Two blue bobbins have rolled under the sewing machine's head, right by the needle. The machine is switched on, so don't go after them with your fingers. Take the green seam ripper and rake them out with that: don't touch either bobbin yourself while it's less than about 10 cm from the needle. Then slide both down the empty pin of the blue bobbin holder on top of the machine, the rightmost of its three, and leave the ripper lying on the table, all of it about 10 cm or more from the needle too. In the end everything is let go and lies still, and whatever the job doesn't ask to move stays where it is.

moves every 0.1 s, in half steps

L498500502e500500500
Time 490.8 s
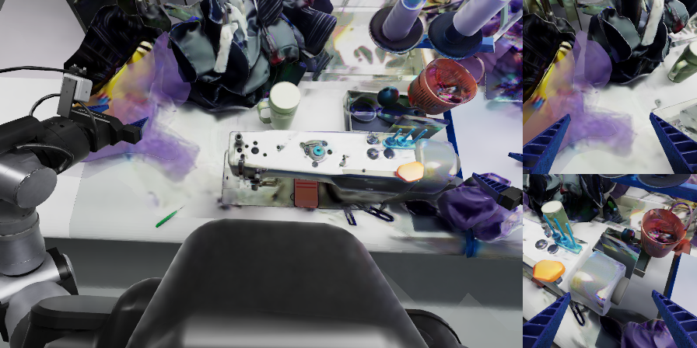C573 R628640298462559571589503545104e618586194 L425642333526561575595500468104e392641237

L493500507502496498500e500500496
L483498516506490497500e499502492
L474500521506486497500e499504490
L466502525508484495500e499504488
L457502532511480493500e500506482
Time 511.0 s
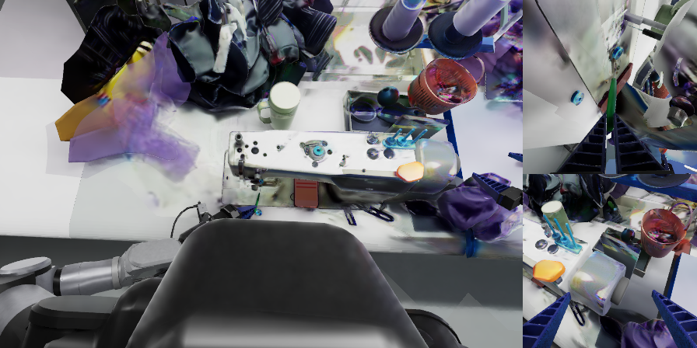C573 R628640298462559571589503545104e618586194 L499704285567550555511420559011e391642233

L512500441497520506490
L513496444498522504490
L511496445498524504490
L511498447499522506490
L507498467498514504490
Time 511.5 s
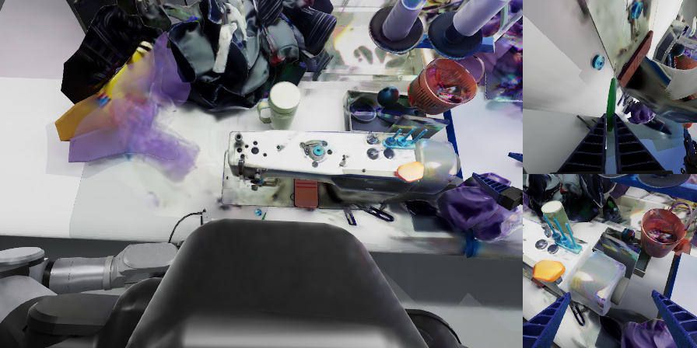C573 R628640298462559571589503545104e618586194 L502703271574554541526422557011e389637238

L506498475498512502490
L505498471500514502490
L504498478500508502490
L505500485
L507500485
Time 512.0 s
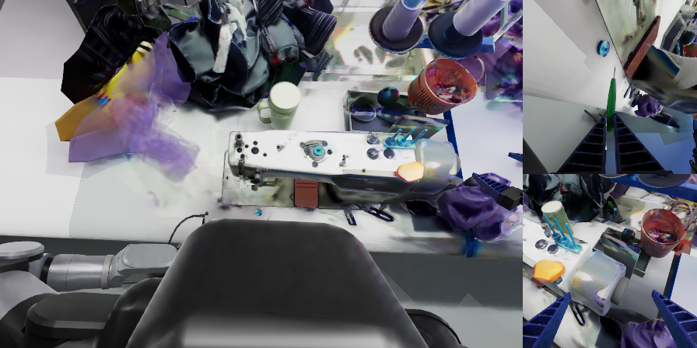C573 R628640298462559571589503545104e618586194 L503703267575555536531422555011e388636240

L505482487
L501464492
L500472498
L502492498
hold
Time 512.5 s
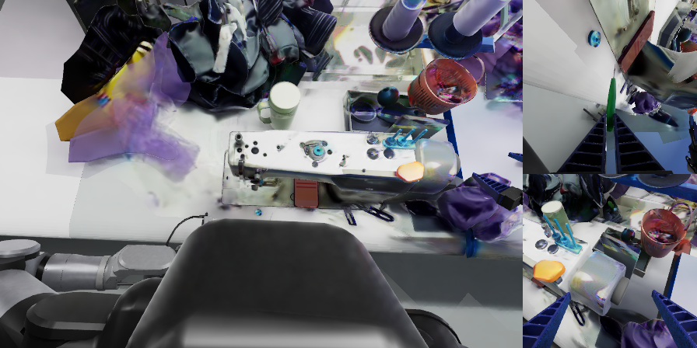C573 R628640298462559571589503545104e618586194 L504698265575555536531422555011e388634241

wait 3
L494498517493496495490
L487496533487490489490
L477496554483484488490
L476496561481482486490
L475496569483482486490
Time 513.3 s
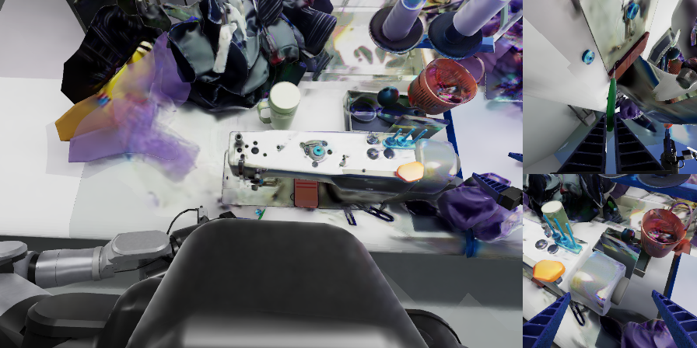C573 R628640298462559571589503545104e618586194 L500697276577552537515429568011e386632240

L474498563483482486490
L482500542489488491490
L485504534493490493490
L487504533493490491490
L487506533491490493490
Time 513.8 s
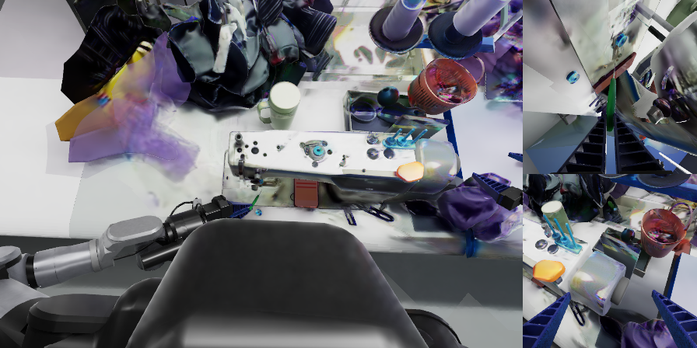C573 R628640298462559571589503545104e618586194 L496697287578548540501435576011e386633238

L491504527493492495490
L496500519
L495502515498496496490
L495502515496496496490
L493502513496496496490
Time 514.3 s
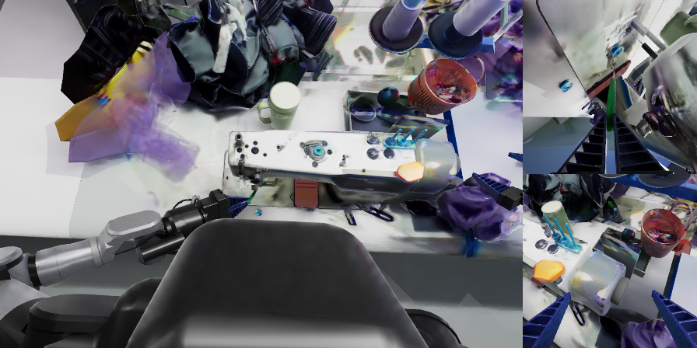C573 R628640298462559571589503545104e618586194 L495698291578547542496438578011e386634237

L495500513
L495502511498498498490
L497500510498496496490
L497500512
L497502508
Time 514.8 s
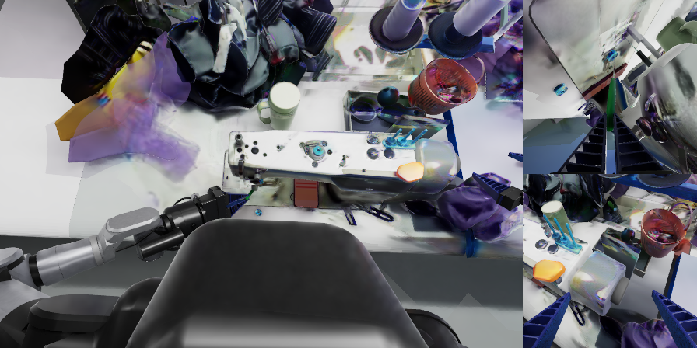C573 R628640298462559571589503545104e618586194 L494698294578546543493439579011e387634237

L498500504
hold
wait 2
L502502500
L504504500
L502508502
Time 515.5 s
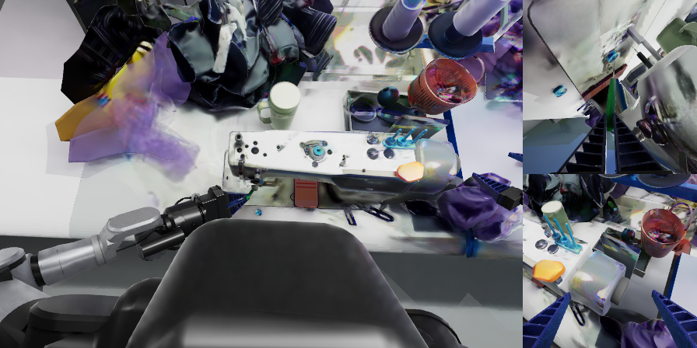C573 R628640298462559571589503545104e618586194 L494699294578546543492439579011e387635237

L500510504
L500510504
L502506502
hold
hold
